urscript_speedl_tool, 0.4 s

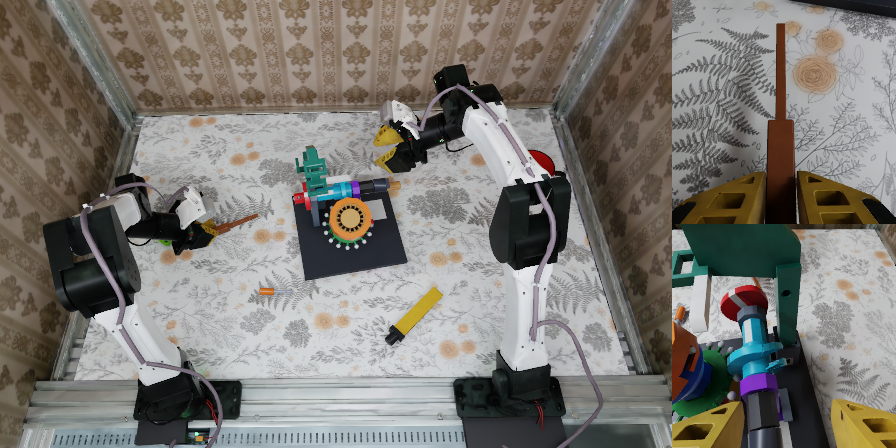R 72 759 603, -86 51 -1, -1 -1 100, 43. L -297 913 512, 67 68 29, 40 -1 -91, 13. Camera 965, -2 87 50, 100 2 0

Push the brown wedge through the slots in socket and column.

speedl(in_tool([0.000, 0.000, 0.000, 0.00, 0.00, 0.00]), a=5) # right
rq_move(135) # right
speedl(in_tool([0.085, -0.056, 0.092, -0.21, 0.01, 0.27]), a=5) # left
rq_move(255) # left
